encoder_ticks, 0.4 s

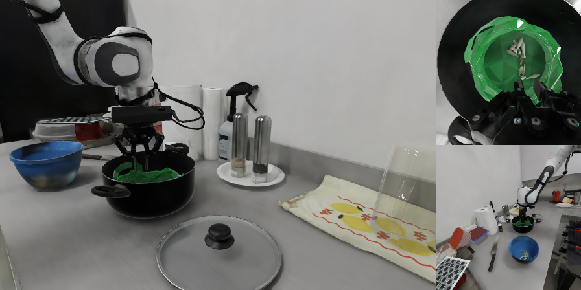R joints -17 32 19 -120 -20 150 -46, 576 33 100, 0 0 -100, -89 45 0, 25. Camera 239 -596 368, 68 68 -29, 71 -70 2
1855,2407,2262,677,1821,3751,1521,25

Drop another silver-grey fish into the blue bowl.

1841,2470,2241,681,1766,3804,1480,25
